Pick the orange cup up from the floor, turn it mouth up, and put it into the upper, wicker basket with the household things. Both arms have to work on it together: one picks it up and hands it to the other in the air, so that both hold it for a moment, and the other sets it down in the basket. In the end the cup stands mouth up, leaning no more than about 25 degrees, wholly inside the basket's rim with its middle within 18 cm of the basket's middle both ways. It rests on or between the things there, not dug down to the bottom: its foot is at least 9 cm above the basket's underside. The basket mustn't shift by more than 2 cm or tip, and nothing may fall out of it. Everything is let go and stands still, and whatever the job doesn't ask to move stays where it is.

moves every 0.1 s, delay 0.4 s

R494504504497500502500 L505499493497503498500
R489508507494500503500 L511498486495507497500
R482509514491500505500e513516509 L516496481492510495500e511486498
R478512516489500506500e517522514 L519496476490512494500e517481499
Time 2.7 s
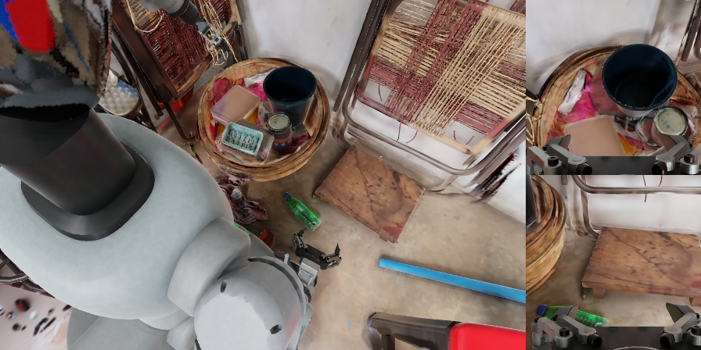C560 R539715322540555574588501452098e471644190 L464647446543584533561500421097e359547380

R474511520489498507500 L516496477491512495500
R474513518489499507500 L518497476490512495500
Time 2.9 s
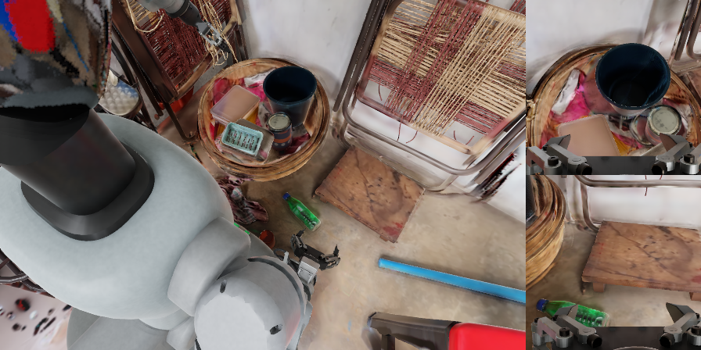C560 R537717323539558572588500452098e472645191 L465646444545584529558497419097e359547380

R476512518490500507500e594523515 L520496475490512494500e521490506
R474515516488497506500e630517525 L520495476490512494500e528485506
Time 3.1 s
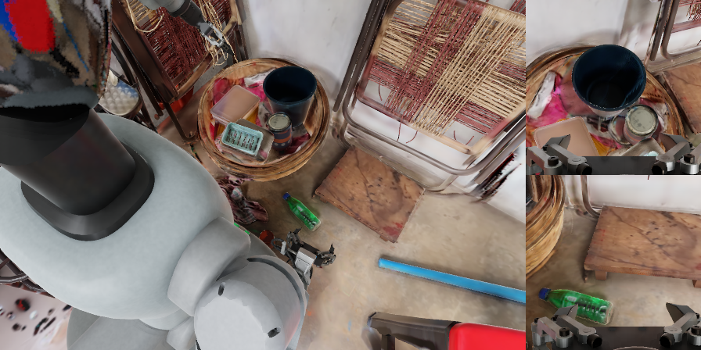C560 R534720324537565566587500451098e474649193 L470645439551584519551489414097e361545380

R474521510485495505500e612515539 L518497476490512495500
R473524507484495505500e580514550 L518498476490512495500
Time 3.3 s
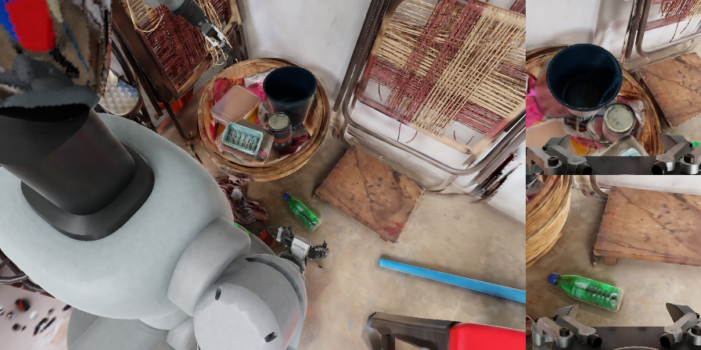C560 R530723327534573560587500451098e479654197 L473644433556583508542481411097e364543381

R475523508486496505500 L520496475490513494500e527498512
R476522509487498506500 L521495476490513494500e532497513
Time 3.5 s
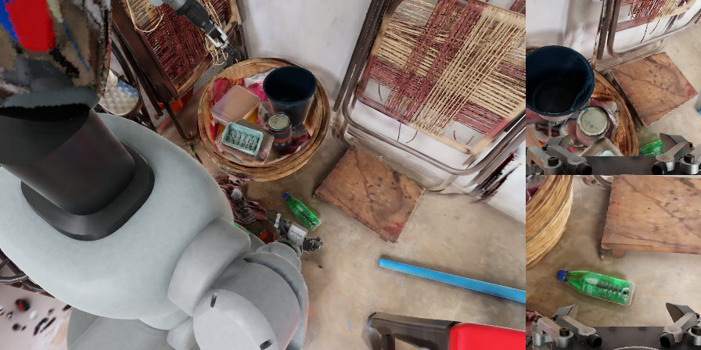C560 R525724332530577556586503449098e494659201 L478643427560580497532472410097e368542382

R476522509487499507500e523513549 L519497477490512495500
R477522509487499506500e518511548 L520497476490512494500
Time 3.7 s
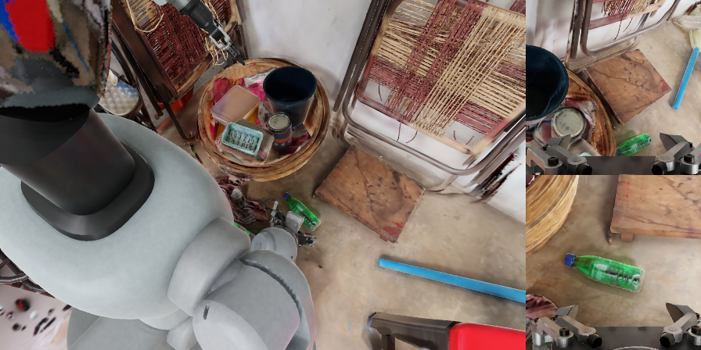C560 R520728334526584548587502450098e514662209 L482642421562577485523464410097e373541384

R479524507487499506500 L521496475491513494500
R478525506488499506500 L521496475491513494500e532510515
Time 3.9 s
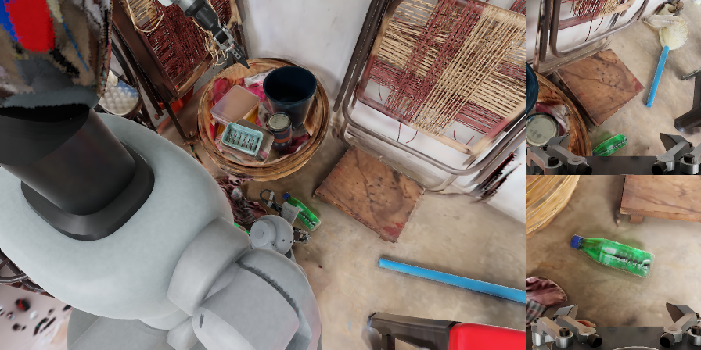C560 R516733335521590539588500452098e523665219 L486641415564572473512456411097e378541387

R487516504493500504500 L513498487494507496500
R488515502494500503500e512499524 L511499489495506497500
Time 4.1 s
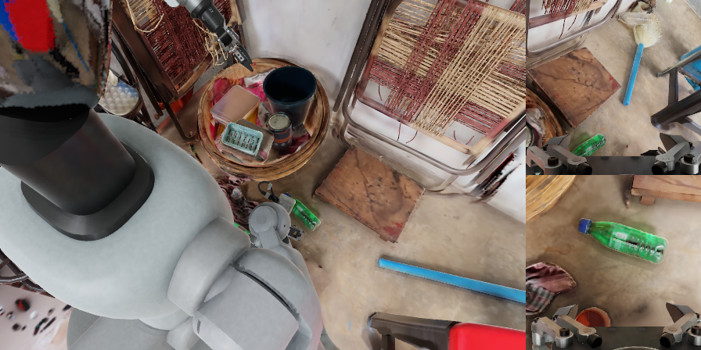C560 R511737337516594531588500452098e527668228 L490640410564567462502449414097e383543390

R488518499492500504500e515498526 L512497486494508496500
R491519499492499503500 L513498484494508497500
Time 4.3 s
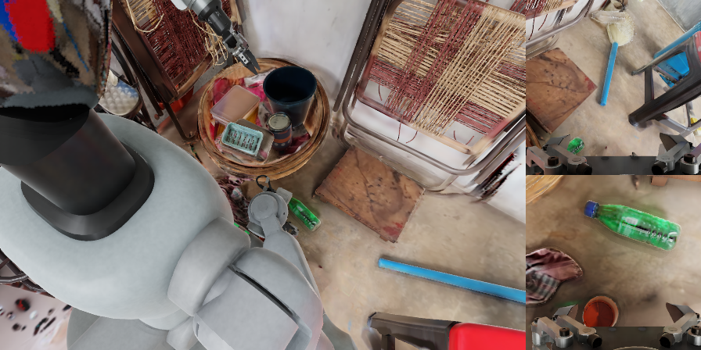C560 R507742338512597522588500452098e528670236 L494639404563561451492443418097e388545393

R493513498495500502500 L508500493497504498500
R494510498496500501500e513495515 L506499494498503498500
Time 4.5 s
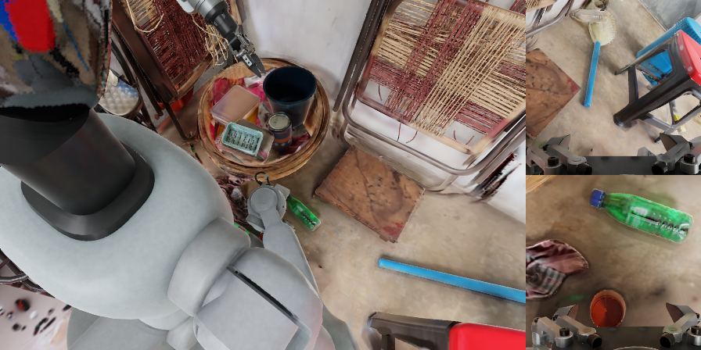C560 R504745339509598518588501452098e529671242 L497639401562557445486440421097e393546395

R495510498497500501500e519492517 L505499493497503498500
R499510497497499501500 L506499493497504499500
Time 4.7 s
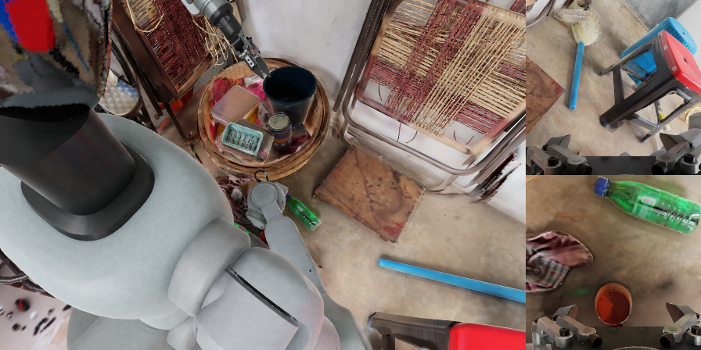C560 R502748339506599512588500452098e531670246 L499638398560552439480437425097e396548397

R497510494496499501500 L505500495498503499500e502510505
R498508497497500501500e513493513 L505500496499502499500e498510505
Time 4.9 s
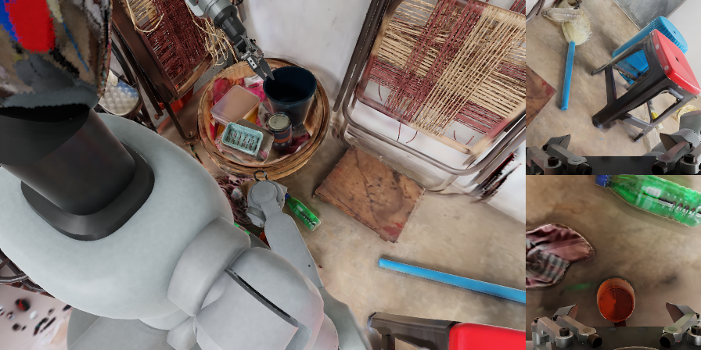C560 R500750338505599509588500452098e532670249 L501638396559550437477435427097e398550398

R497506499e518490515 L503500498
R501506497498499500500 L503500498499502499500
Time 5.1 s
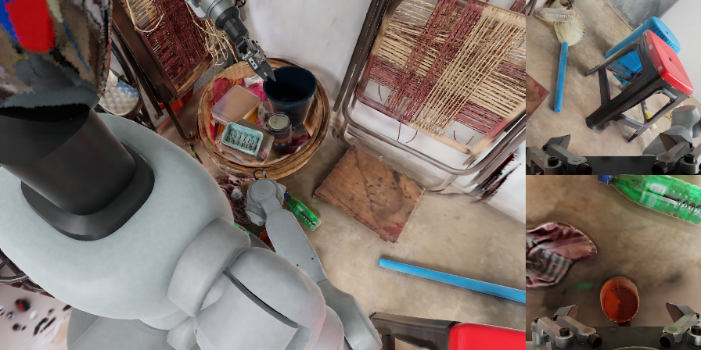C560 R499752338504600507588500452098e535669252 L502637395558548434474434429097e400551398

R499508494 L503499497498502499500
R499506497e513491511 L503500497
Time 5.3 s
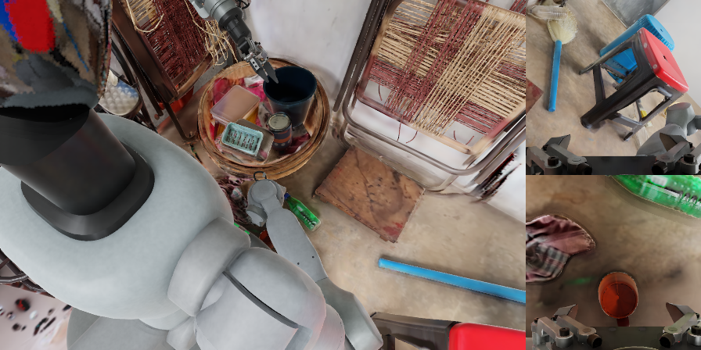C560 R498753338502600505588500452098e536668254 L503637393557547432472433431097e401552399

R499503499e513491511 L502500498
R503502498 Le497505502
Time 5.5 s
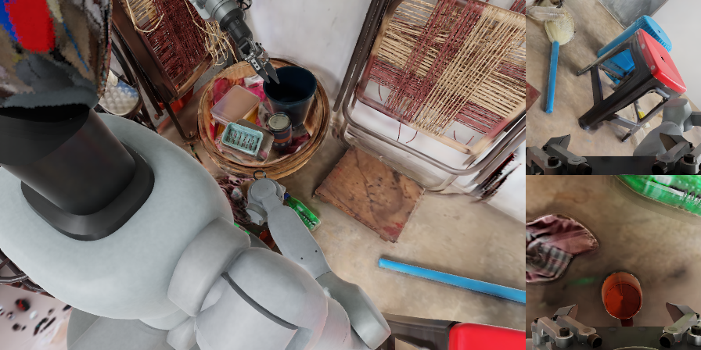C560 R498754338502600504588500452098e539667256 L503637393556546431471433432097e400554400

R501502497 Le497505502
hold
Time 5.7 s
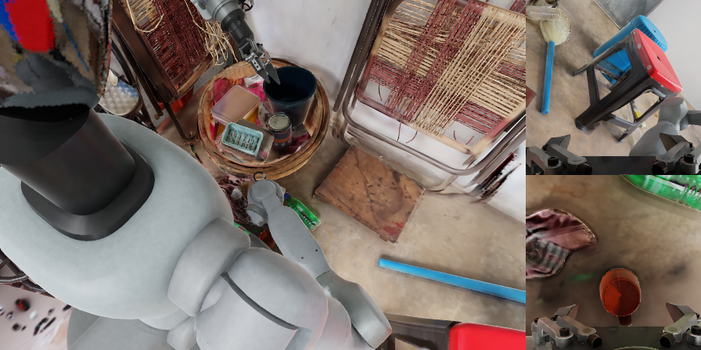C560 R497755337501600503588500452098e540666257 L504637392556545430470432433097e401554400

hold
hold
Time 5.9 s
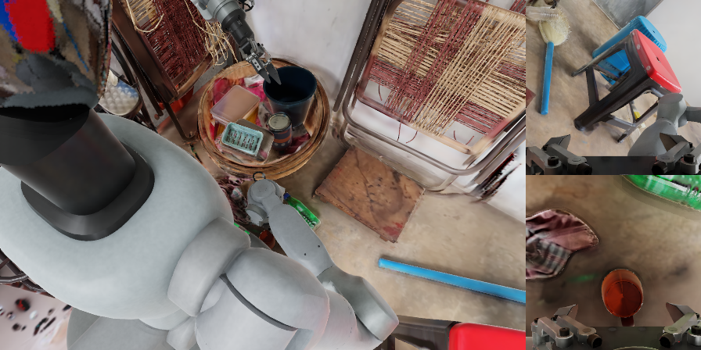C560 R498756337502600503588500453098e543664259 L504637392556545430470432433097e401555400

hold
hold
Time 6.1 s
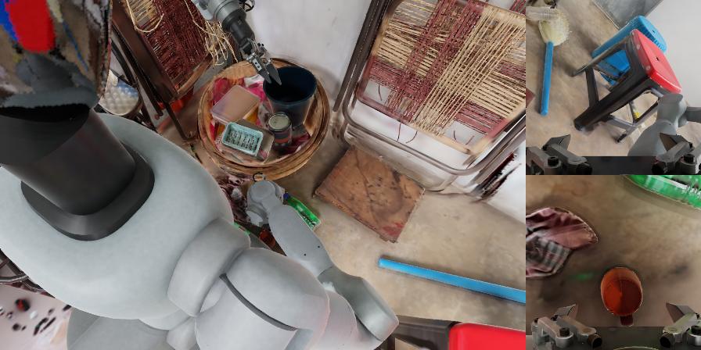C560 R498756337502600503588500453098e543664259 L504636392556544430470432433097e401555401

hold
hold
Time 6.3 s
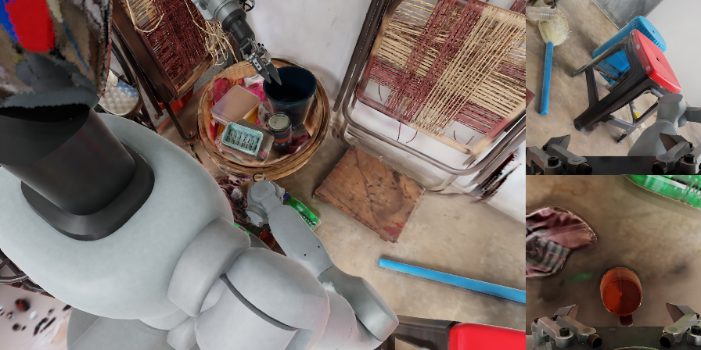C560 R498756337502600503588500453098e543664259 L504637392556544430470432433097e401555401

hold
R500512500499500500492
R500522500499500501492
R500525499499500500494e505495512
R500520498e509493514
R501515499500499499492
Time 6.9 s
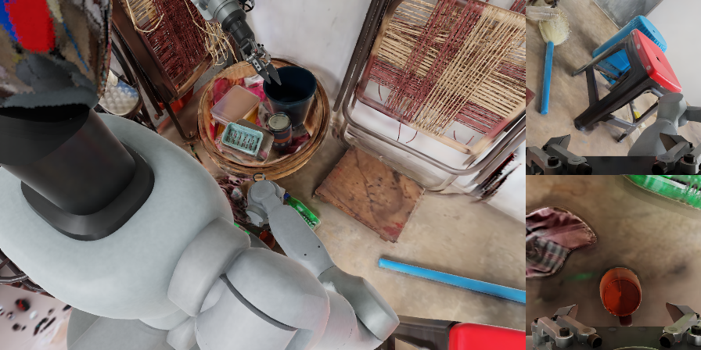C560 R498757337502600503588500452097e543664260 L504637392556544430470432433097e401555401

R499513498500499500492
R499510500500499500494e504496510
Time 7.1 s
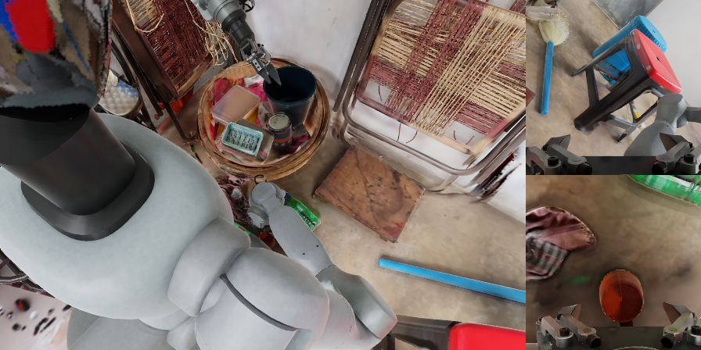C560 R498761337501600503588500452091e543664261 L504637392556544430470432433097e401555401

R499509499e506494512
R500508500
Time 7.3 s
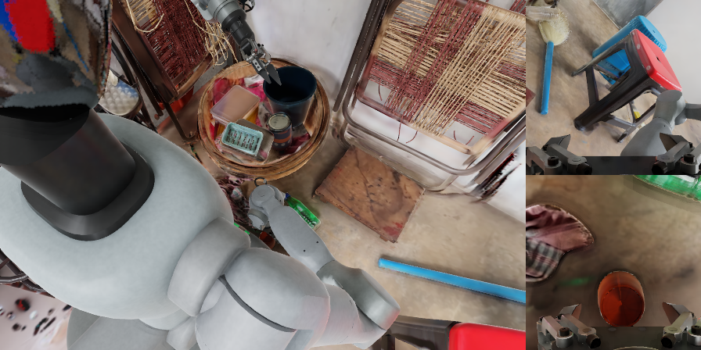C560 R498765337501600502588500452090e544663263 L504637392556544430470432433097e401555401

R498506499
R498505501
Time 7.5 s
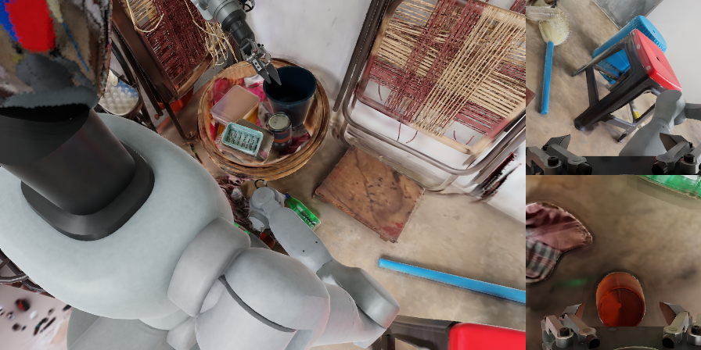C560 R498767337501600503588500452084e545663264 L504637392556544430470432433097e401555401

R498507501e502497508
R499506500e504495509
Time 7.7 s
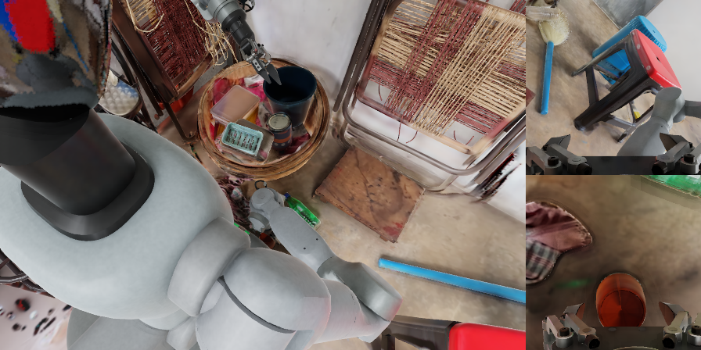C560 R499769337501600503588500453083e546661266 L504637392556544430470432433097e401555401

R500502500499500500460
R499500500499500500460
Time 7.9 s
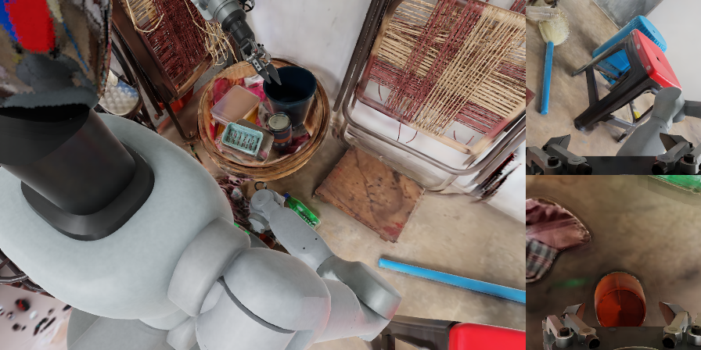C560 R499770337501600502588500453083e546661267 L504637392556544430470432433097e401555401

R499499501500500500460
R499500501500500500460
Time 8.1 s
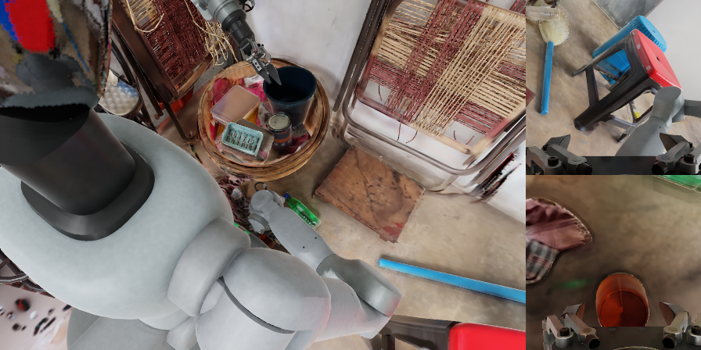C560 R498771337501600502588500452083e546661268 L504637392556544430470432433097e401555401

R499500501500500500460
R499500500500500500460
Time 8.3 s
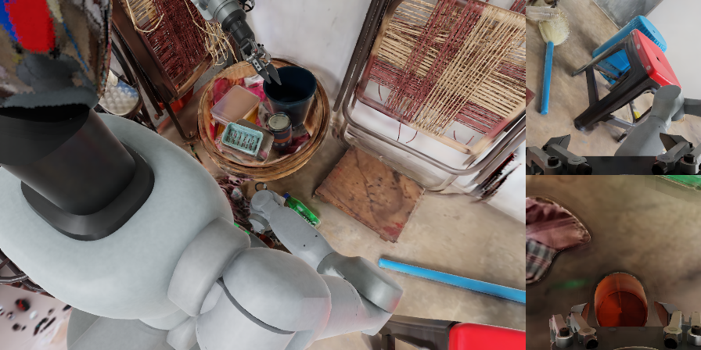C560 R498772336501600502588500452065e547660269 L504637392556544430470432433097e401555401

R499499500
hold
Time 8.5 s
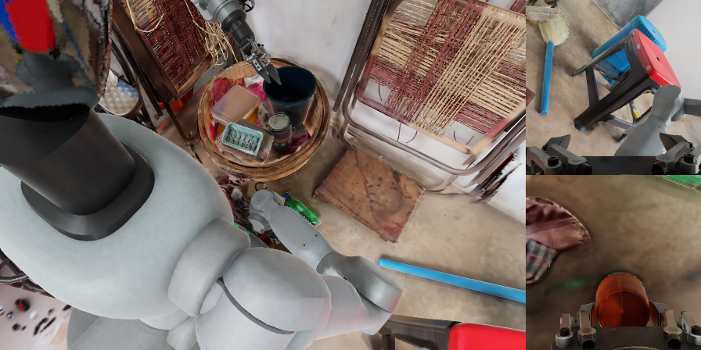C560 R498772336501600502588500452057e547660269 L504637392556544430470432433097e401555401

hold
hold
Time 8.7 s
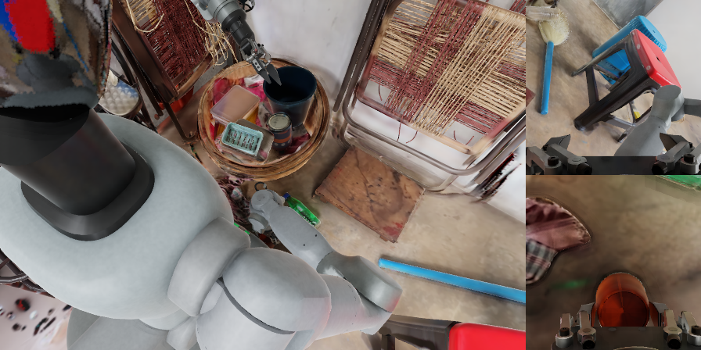C560 R498772337501600502588499452057e547660269 L504637392556544430470432433097e401555401

hold
R500487504503500504490
R501474508506501507490
R506459512510502511490
R507450515512502514490
R510448515512502514490
R510449515512503513490
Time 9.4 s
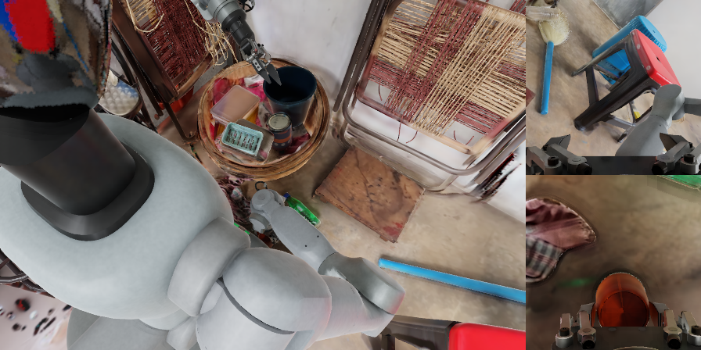C560 R497769337498600504588504452057e549659267 L504637392556544430470432433097e401555401

R509450514511503513490
R509451515511502514490e521469474
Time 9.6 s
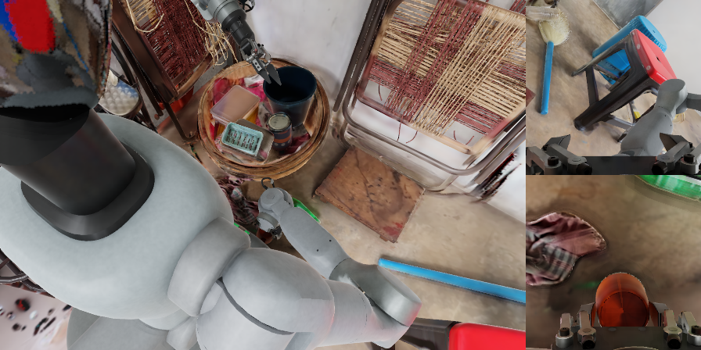C560 R497760340488599512586516452057e554655262 L504637392556544430470432433097e401555401

R511453516512502514490e519469476
R512455514512503513490
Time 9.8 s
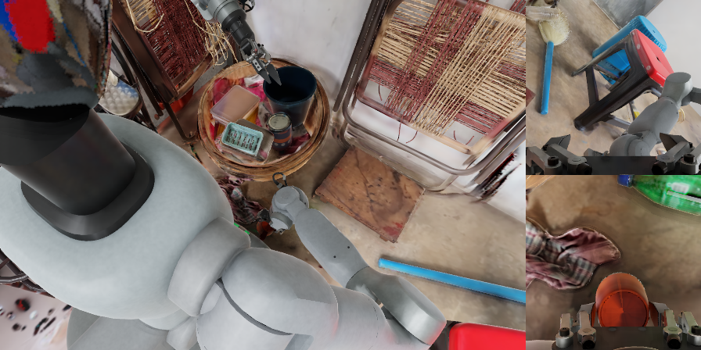C560 R498750344478596520583529452057e559650255 L504637392556544430470432433097e401555401

R510456512511503513490
R509456514511503514490
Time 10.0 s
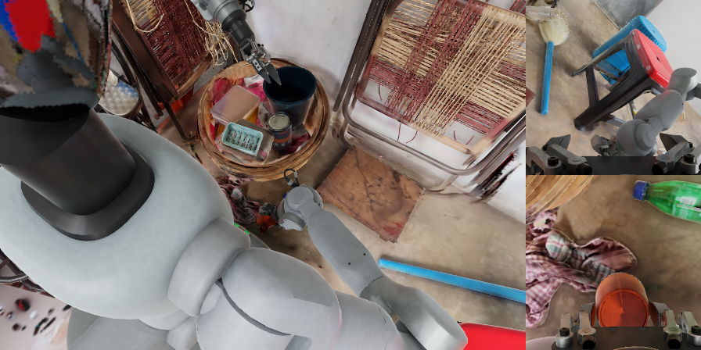C560 R498740347469591528579541454057e563644250 L504637392556544430470432433097e401555401

R509457515511503514490
R510459514511503513490e506481486
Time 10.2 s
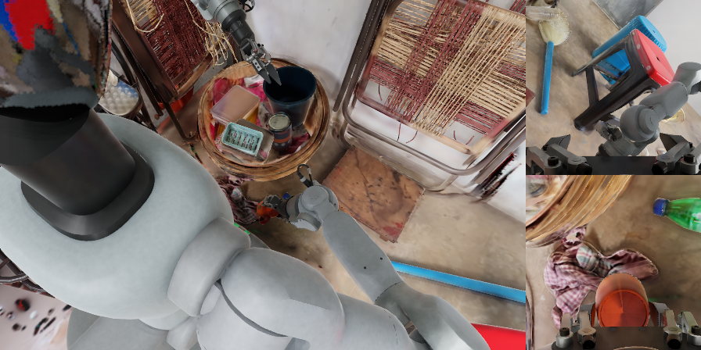C560 R500730350460584536573553457057e566639245 L504637392556544430470432433097e401555401

R510460514511503513490e506482489
R511461514511503513490
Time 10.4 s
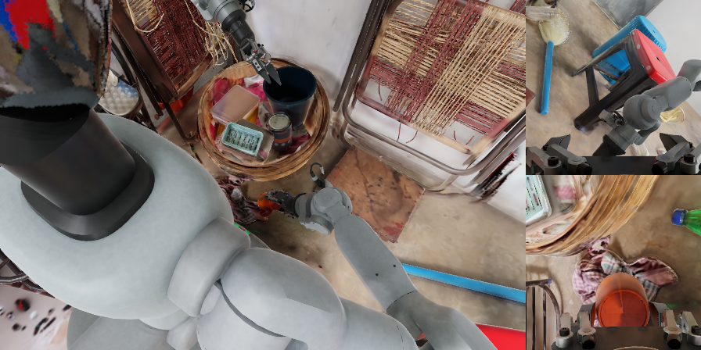C560 R500721353452576544566564461057e567635241 L504637392556544430470432433097e401555401

R510462514511503514490
R510462515511503514490
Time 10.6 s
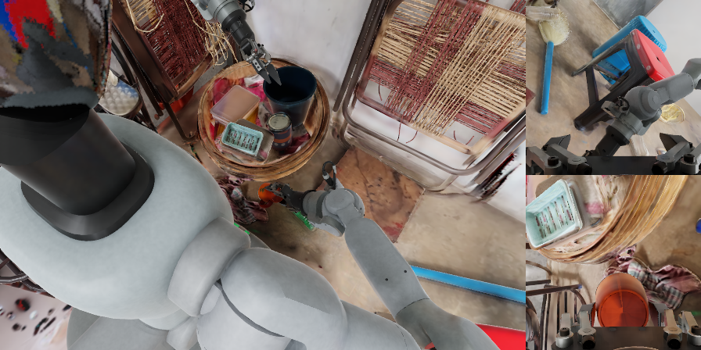C560 R501712356445567551558574466057e568632237 L504637392556544430470432433097e401555401

R510463514511503514490
R509462515511503514490
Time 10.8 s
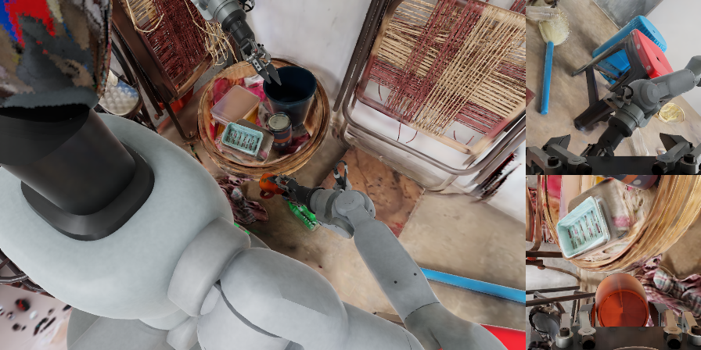C560 R502703360440556557550582471057e569629235 L504637392556544430470432433097e401555401

R509463515511502514490e503497505
R508463515511502514490e503499508
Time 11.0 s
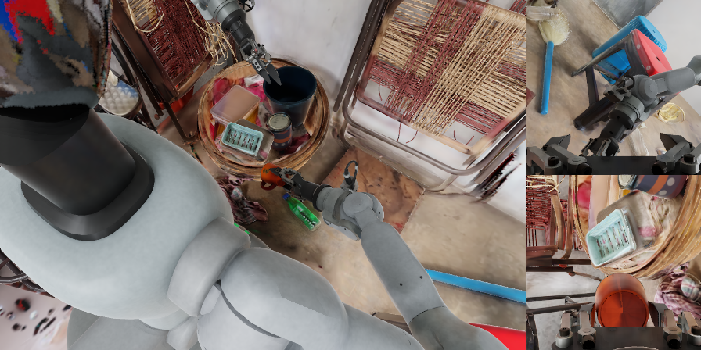C560 R503695363436545562540589478057e569628234 L504637392556544430470432433097e401555401

R508465515511503514490
R507464515511503514490
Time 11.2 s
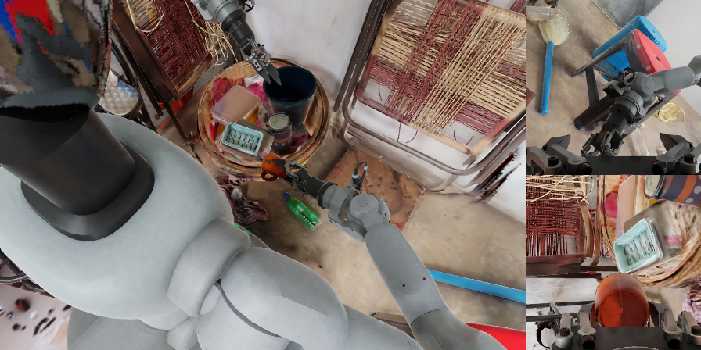C560 R504687366433532567531594485057e569628233 L504637392556544430470432433097e401555401

R507463516511502514490
R507462517512502515490
